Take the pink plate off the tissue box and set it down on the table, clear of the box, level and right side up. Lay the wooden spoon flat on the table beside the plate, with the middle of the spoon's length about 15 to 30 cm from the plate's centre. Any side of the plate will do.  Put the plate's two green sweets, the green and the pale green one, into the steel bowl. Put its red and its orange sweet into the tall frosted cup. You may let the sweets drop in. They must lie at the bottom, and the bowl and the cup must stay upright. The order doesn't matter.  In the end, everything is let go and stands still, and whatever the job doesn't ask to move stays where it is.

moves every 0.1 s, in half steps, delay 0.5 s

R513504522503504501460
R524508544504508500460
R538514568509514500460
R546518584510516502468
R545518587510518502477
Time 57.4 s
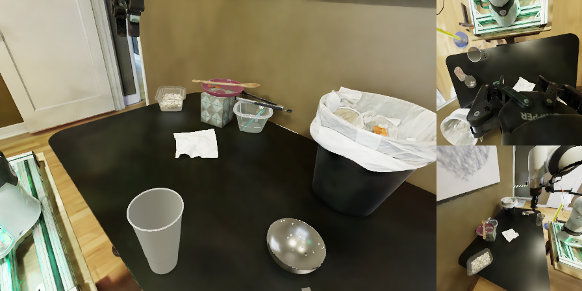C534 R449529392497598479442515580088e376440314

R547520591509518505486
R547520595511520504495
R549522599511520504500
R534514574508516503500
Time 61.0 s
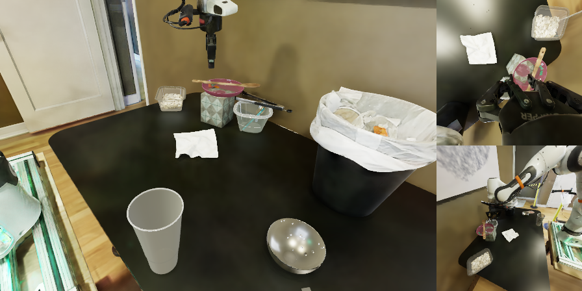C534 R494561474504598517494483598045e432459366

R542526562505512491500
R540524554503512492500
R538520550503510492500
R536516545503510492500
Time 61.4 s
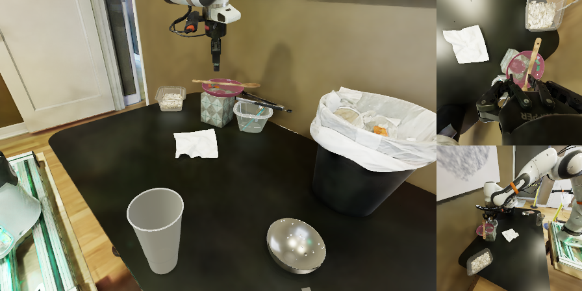C534 R499566483507598520500480598045e436466372

R531514540503508492500
R528510535501508493500
R524508531501506493500
R523506529501506493500
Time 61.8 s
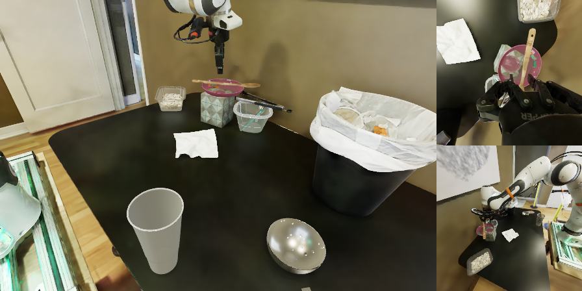C534 R503570490510597522505478597045e438473377

R521506525501506493500
R523506524501506493500
R521504521499506494500
R517502516499504494500
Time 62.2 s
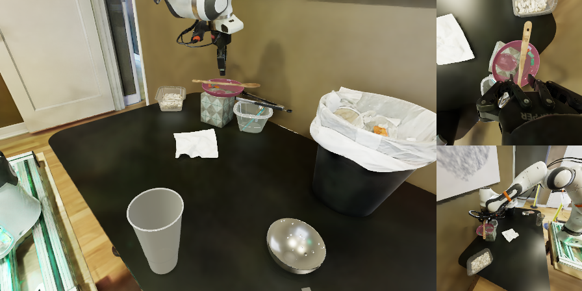C534 R506573494512597523507476597045e439478380

R515500513499504494500
R513498509497504495500
R512496507497504495500
R512496507497504495500
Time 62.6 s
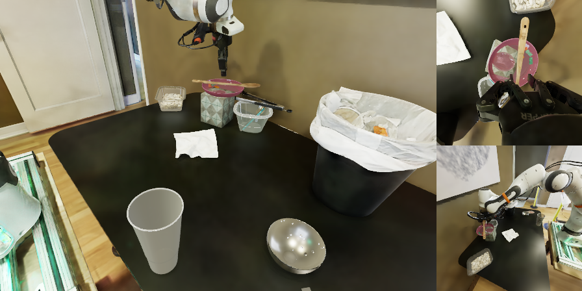C534 R507574497513596524509475596045e440481382

R507498505
hold
hold
hold
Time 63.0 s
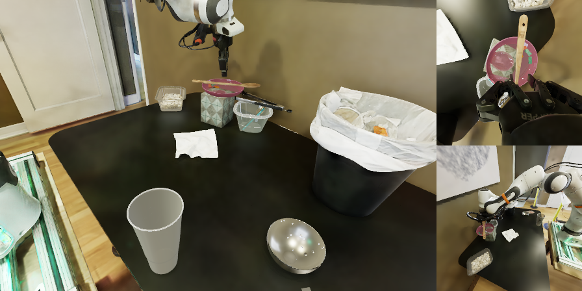C534 R508574498514596524509474596045e440482383

R500500496
hold
hold
hold
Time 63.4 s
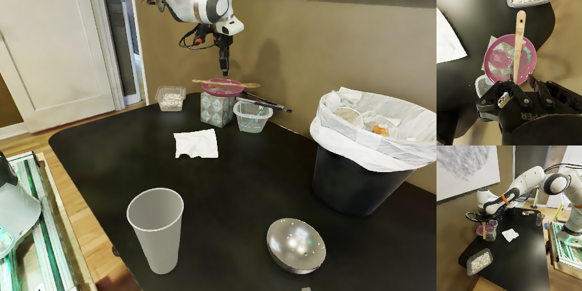C534 R509574499516596524510475596045e439484384

R502522504
R504542509
R506554513
R507544514
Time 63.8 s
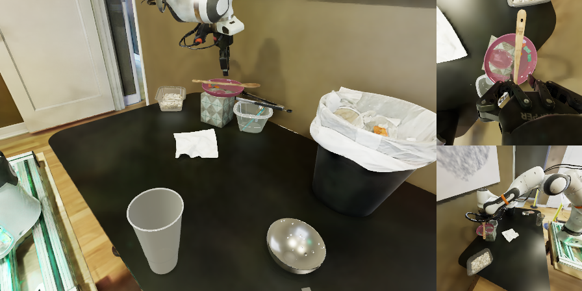C534 R509574499516596523510475596045e439484384

R509538518
R510530520
R510526520
R509524518
R508520516
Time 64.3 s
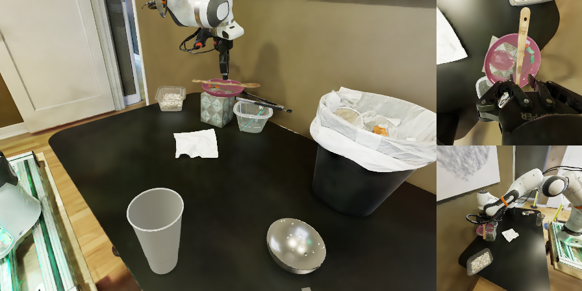C534 R509579498515596522511477597045e440487385

R508518516
R510516515505498497500
R510518515505498497500
R510514515505498497500
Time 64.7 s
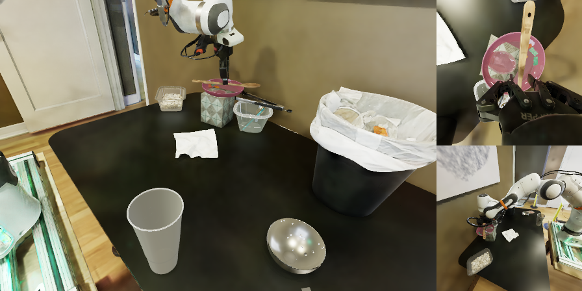C534 R510584499515597521511477597045e441491387

R509510513505498497500
R509504513505498497500
R506502513505498497500
R506500513
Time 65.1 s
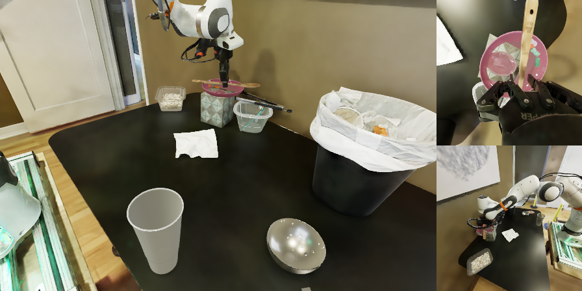C534 R510587500514597521511477597045e441493388

R505500511
R504500509
R503500505
hold
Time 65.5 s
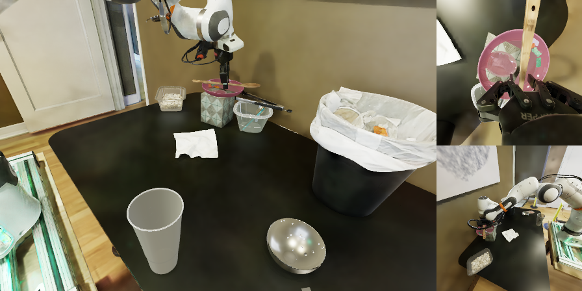C534 R510589501514597521511477597045e441495388

hold
hold
hold
R499500498500500500460
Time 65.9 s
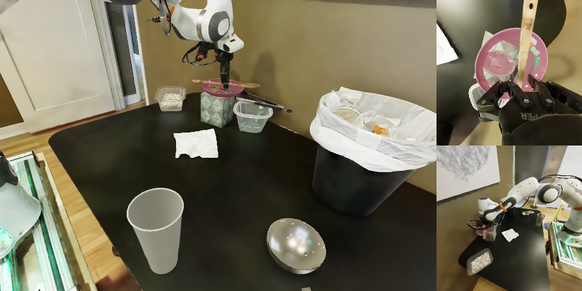C534 R511589502515596523511475596045e441496388

R499500498500500500460
R499500498500500500460
R499500498500500500468
R499500498500500500477
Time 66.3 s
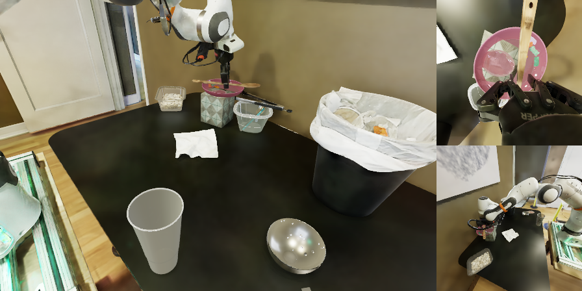C534 R511589502516596523510475596045e441496388

R499500498500500500485
R497484499500500500485
R496466497500500500485
R501444475498494501490
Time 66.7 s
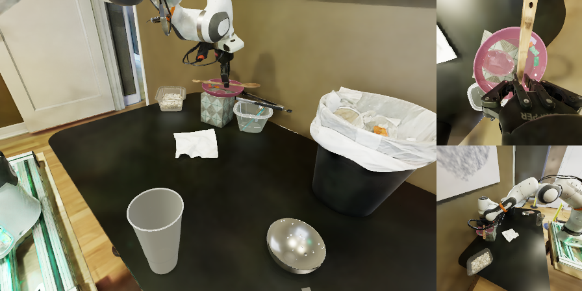C534 R511589502516596523510475596020e441496388

R506426453498488501490
R508432420497486504490
R505446397498484505490
R499462385499484507490
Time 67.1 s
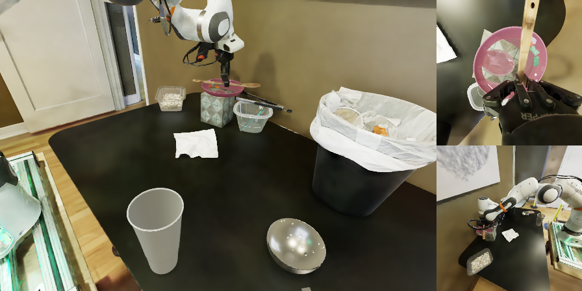C534 R511589502516596524510475596016e441495388

R484476410499488507490
R477488409499486507490
R474494410499484507490
R477496400501484506490
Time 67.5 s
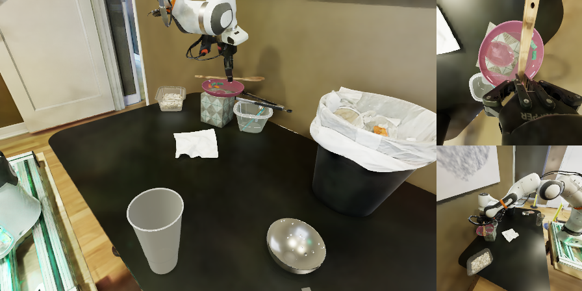C534 R515581498517595524504475597016e442490385

R479494417501488506490
R480496414501486506490
R479500412501484506490
R480504405503482505490
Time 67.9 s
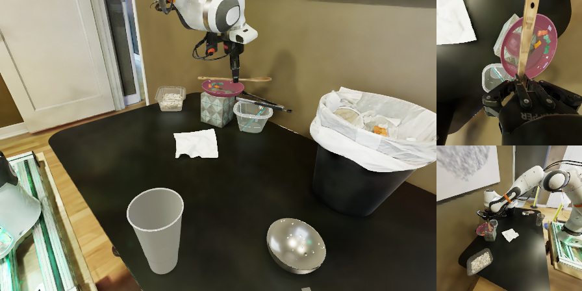C534 R519579486515596524498476597016e444480377

R480500423503488505490
R480504423502488504490
R479508421502486504490
R480512414502482504490
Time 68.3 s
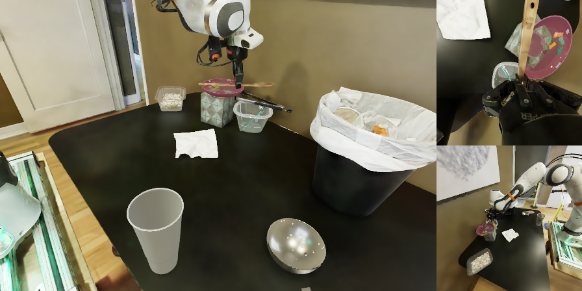C534 R521581474513596525492476597016e445474371

R480506432502486504490
R483510430502486504490
R483514428502486504490
R483520421502484504490
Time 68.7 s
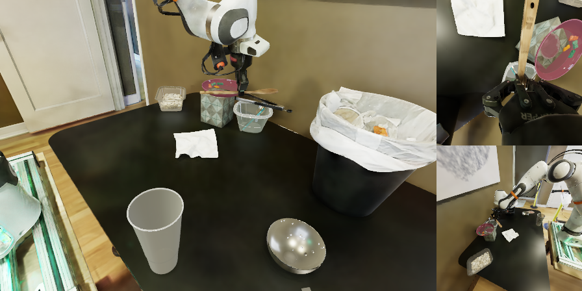C534 R523584462511596525486476596016e447470365

R482512437504486503490
R482516437504486503490
R482520437504484503490
R483528430504484503490
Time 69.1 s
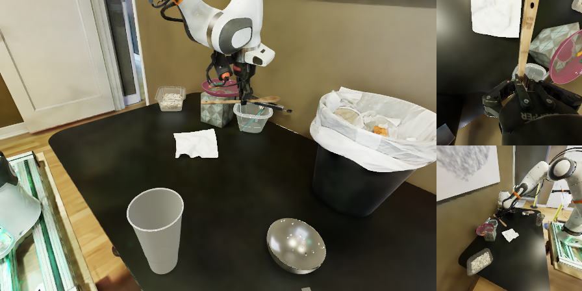C534 R525588451509596526479477595016e449469360

R485518447504488503490
R486526449504486503490
R487534451504484503490
R489544445504484503490
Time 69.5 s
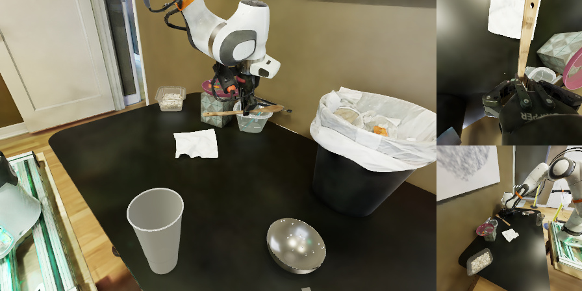C534 R526593441507596526473477593016e452468355

R489534461505488502490
R493542463505488502490
R493548463505484502490
R492554461505484502490
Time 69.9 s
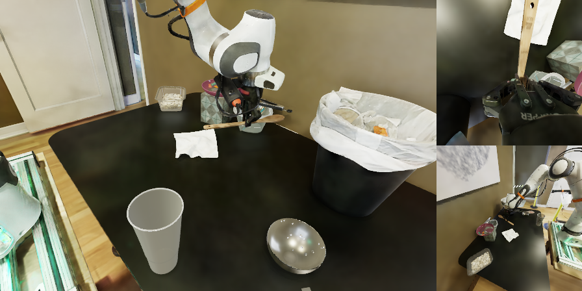C534 R527599430505597526467478592016e454468350

R493542472505486502490
R492540484505488502490
R492534493504488500490
R494530501504488500490
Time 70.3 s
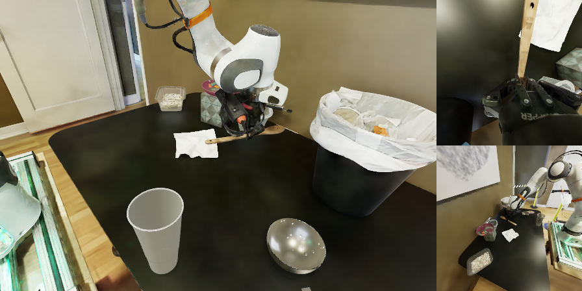C534 R528606421503597526461478589016e458471346

R495528503504490500490
R498522505503492501490
R500516509504494500490
R502512513504494498490
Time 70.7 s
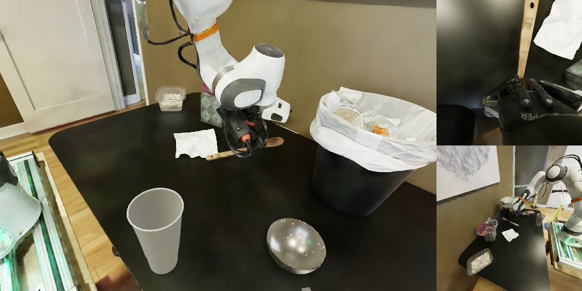C534 R529615414501596526456477587016e462475343

R502512513
R500512513
R502512513
R502508513
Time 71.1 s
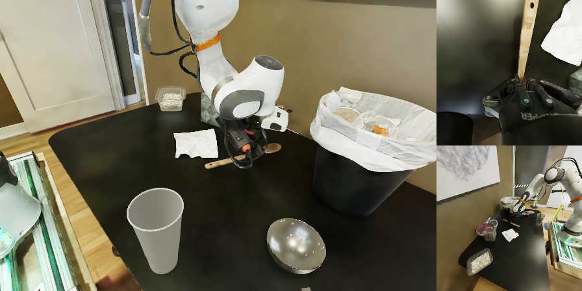C534 R528621412499596526453476585016e464479342

R504504512
R503498510
R503494510
R503492510
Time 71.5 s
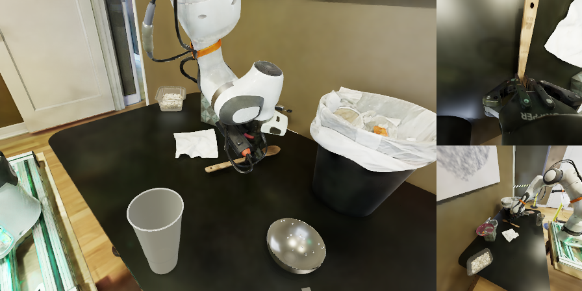C534 R528624412499596527452476585016e465481342

R500492509
R500494509
R497494508
R496496506
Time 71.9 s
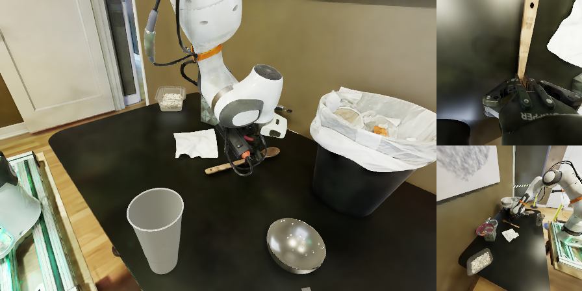C534 R528625413499596527452476584016e466482343

R497496504
hold
hold
hold
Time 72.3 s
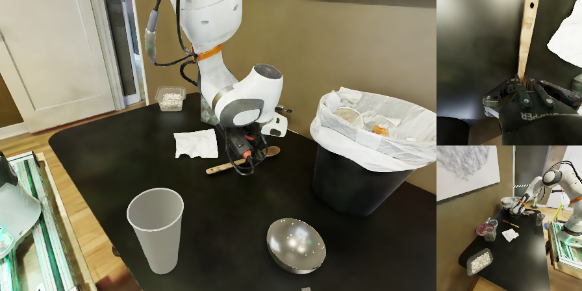C534 R528625413500596527451476584016e466482342

hold
hold
hold
hold
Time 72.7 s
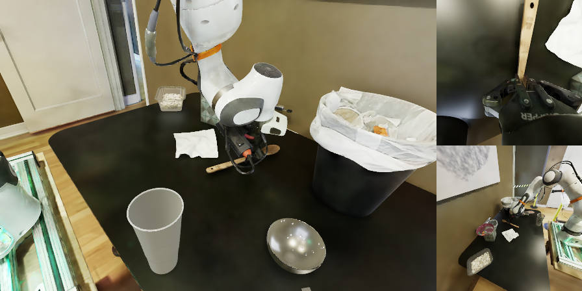C534 R528624414500596528451475583016e466482342

hold
R497500499498500501515
R499500498498500501515
R499486498498500501515
R497474499498500501507
R495446503496492500500
R490420507493482499500
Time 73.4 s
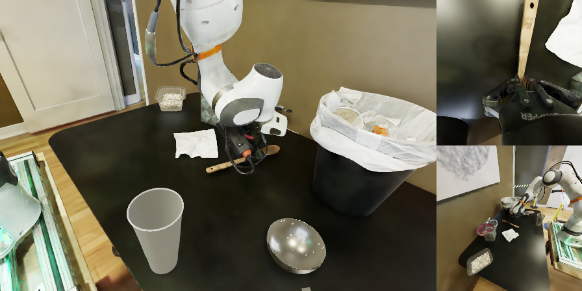C534 R528624414500596528451475584016e466482342

R476406523485468496500
R464402536481458494500
R451410551479452490500
R444420563479448490500
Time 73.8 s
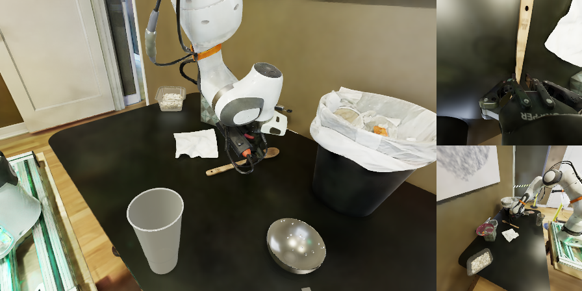C534 R528624415500596528451475584031e466481342

R442432564479448488500
R448440561480448487500
R466454544484460490500
R472456543484462490500
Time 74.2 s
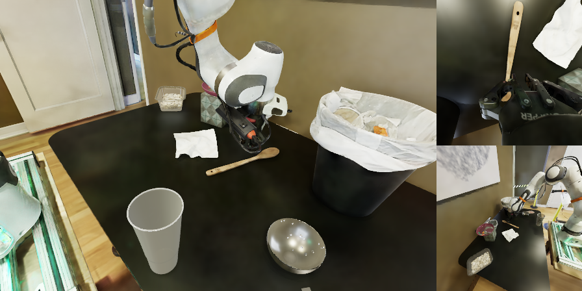C534 R526612420498597523440480577031e462475344

R474456546485458487500
R481462538486464489500
R474460546488462488500
R472456552487460487500
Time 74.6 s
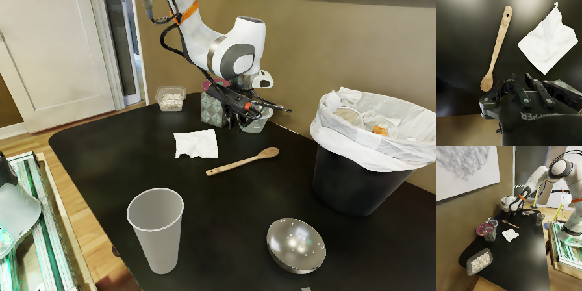C534 R517603431499599515422490562031e455470350

R476462543488464488500
R473458549487462487500
R469456555488460486500
R478462546489464487500
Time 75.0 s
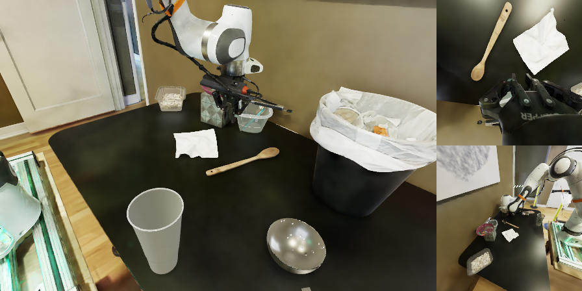C534 R512598439502599510412497548031e452468355

R472460552488462486500
R470458557489460483500
R476464547491466487500
R471462554491462487500
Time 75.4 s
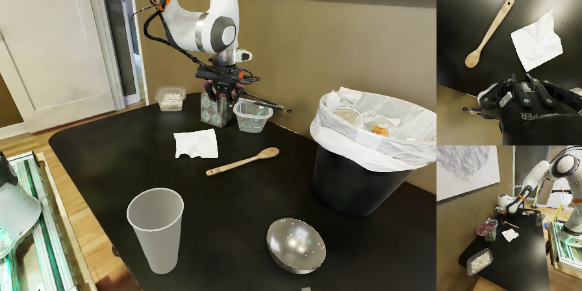C534 R507594447507600507405505532031e448467359

R469460560490458485500
R476466550491464487500
R470466557493464486500
R467466563494460483500
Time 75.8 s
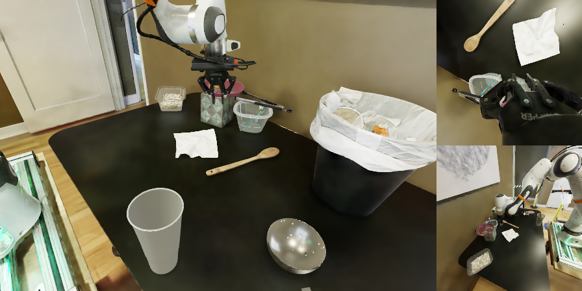C534 R501589456513599506402512515031e445466362

R473470554495466485500
R468472558495464485500
R471476559496464487500
R473478558497464486500
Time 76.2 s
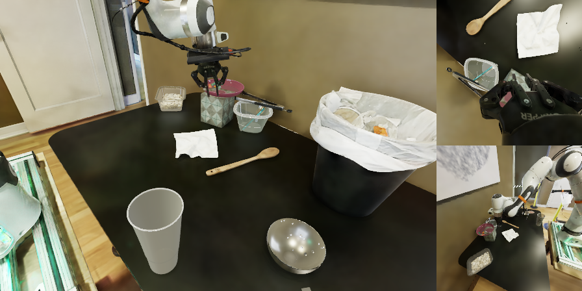C534 R496586465519598506402519498031e442465366

R482484545497474490500
R485492543498476492500
R491496540498478492500
R491498540501478493500
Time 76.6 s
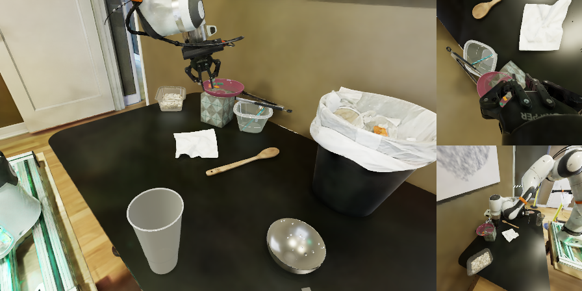C534 R491583473525596509405526482031e439465369

R491500540501480493500
R492502538502482495500
R494502537500484496500
R494502534500484496500
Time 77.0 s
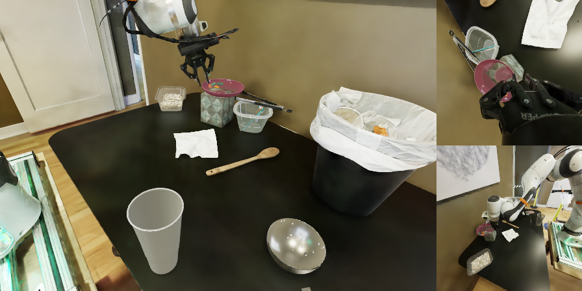C534 R487580479529595511410531471031e437466371

R495500536500484496500
R496500533500486496500
R500500527500488496500
R503500523501492497500
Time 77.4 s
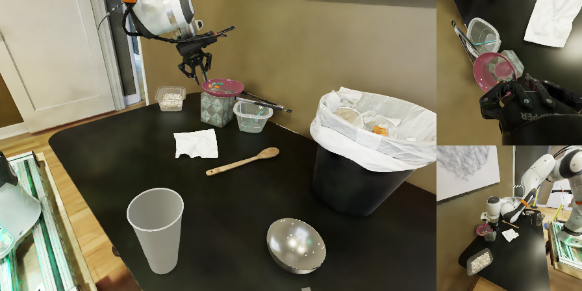C534 R485580482531594513413534465031e436466372

R503500519501492497500
R504500518501494497500
R504500518501494497500
R504502513
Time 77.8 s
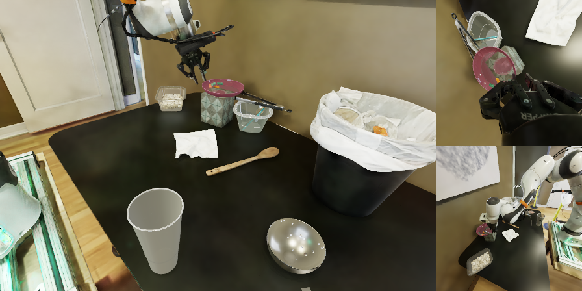C534 R483580485531594515415535461031e436467373

R503502510
R503502505
hold
hold
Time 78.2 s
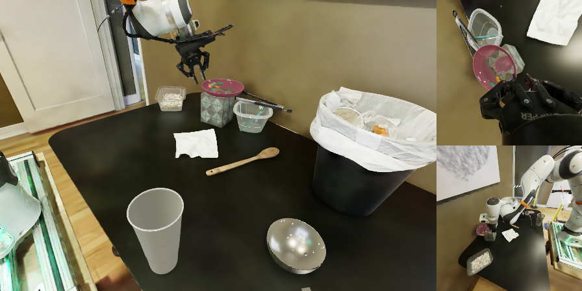C534 R483580486532593516416535460031e436467373

hold
hold
hold
hold
